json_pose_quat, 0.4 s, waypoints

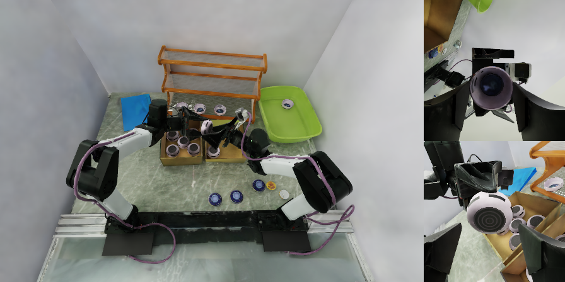R 312 -11 215, 54 83 11, 76 -43 -49, 87. L 334 17 220, 25 -94 -25, 49 -10 86, 64. Camera -129 6 854, 53 -3 -85, -2 -100 2
{"right": {"position": [0.312, -0.011, 0.215], "rotation": [0.510, -0.647, -0.158, -0.545], "gripper": 0.087}, "left": {"position": [0.334, 0.017, 0.220], "rotation": [0.610, 0.738, 0.281, -0.064], "gripper": 0.064}}

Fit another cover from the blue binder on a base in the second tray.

{"right": {"position": [0.323, -0.007, 0.230], "rotation": [0.510, -0.628, -0.154, -0.567], "gripper": 0.088}, "left": {"position": [0.335, 0.018, 0.221], "rotation": [0.611, 0.738, 0.280, -0.064], "gripper": 0.050}}
